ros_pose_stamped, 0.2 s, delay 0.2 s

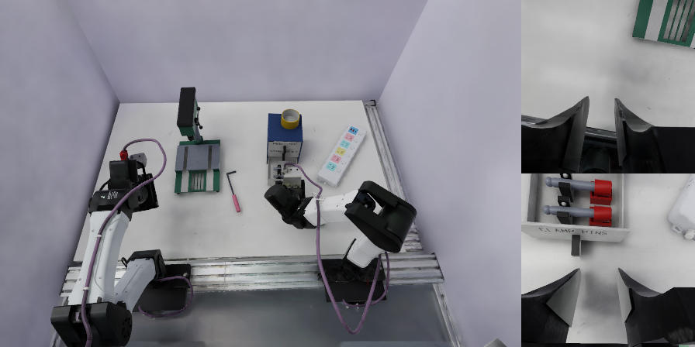R 269 -133 35, 83 -10 -54, -4 -99 12, 46. L 198 325 152, 55 11 -83, 18 -98 -1, 33. Camera -184 -2 954, 51 -2 -86, -3 -100 1
right_pose: {position: {x: 0.2692, y: -0.1326, z: 0.0354}, orientation: {x: 0.878, y: 0.011, z: 0.473, w: 0.064}}
right_gripper: {position: 0.0456}
left_pose: {position: {x: 0.1985, y: 0.3246, z: 0.1516}, orientation: {x: -0.952, y: -0.086, z: -0.293, w: 0.029}}
left_gripper: {position: 0.0332}

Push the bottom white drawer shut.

right_pose: {position: {x: 0.2758, y: -0.1106, z: 0.0498}, orientation: {x: 0.867, y: -0.021, z: 0.498, w: 0.020}}
right_gripper: {position: 0.0458}
left_pose: {position: {x: 0.1986, y: 0.3244, z: 0.1517}, orientation: {x: -0.952, y: -0.086, z: -0.293, w: 0.029}}
left_gripper: {position: 0.0340}
